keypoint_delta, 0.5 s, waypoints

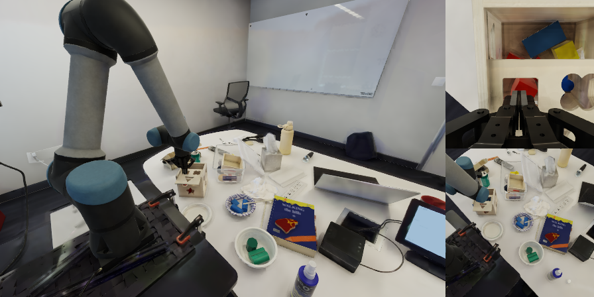R -213 518 769, 0 100 1, 100 0 -8, 1. Camera 663, -1 45 89, 100 2 0

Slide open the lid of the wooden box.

R501487492504500500495501501
